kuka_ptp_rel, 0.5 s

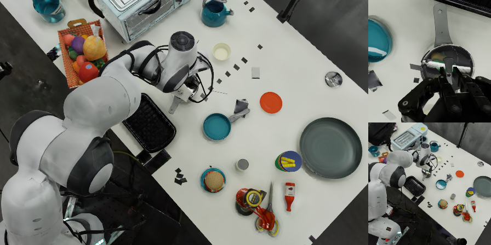R joints 6 35 -10 -101 8 137 -5, 663 -39 103, 0 0 -100, 4 100 0, 22. Camera 306 -243 1179, 20 11 -97, 49 -87 0

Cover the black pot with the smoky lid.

PTP_REL {A1 0.03, A2 -0.06, A3 0.01, A4 -0.04, A5 -0.19, A6 0.00, A7 -0.15}
GRIP(87.5)
